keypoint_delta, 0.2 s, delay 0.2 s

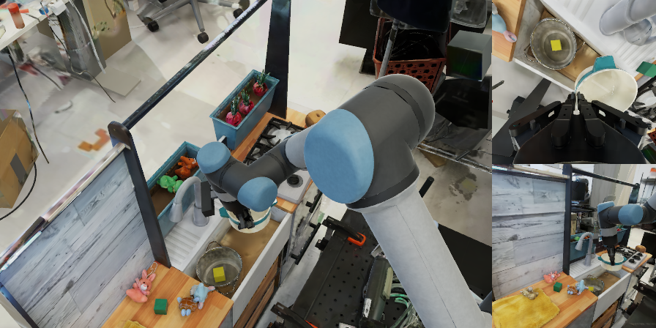R 8 1068 714, 29 96 3, -9 -1 100, 5. Camera 1269, 0 76 65, 100 0 0

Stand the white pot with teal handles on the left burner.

R529450581492502510492501500
